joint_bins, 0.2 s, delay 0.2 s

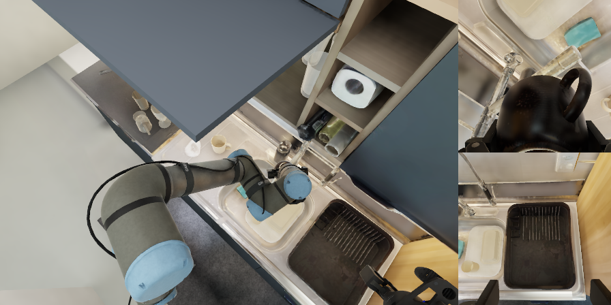R joints -73 -55 -112 -78 84 15, 375 -315 612, 46 2 -89, 0 -100 -1, 88. L joints -106 -106 -114 -28 113 121, 565 67 333, 40 28 -87, -72 69 -11, 78. Camera 133 -41 1290, 32 30 -90, 68 -73 0

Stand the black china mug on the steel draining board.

128 128 128 128 128 128 255 128 128 129 127 128 127 111
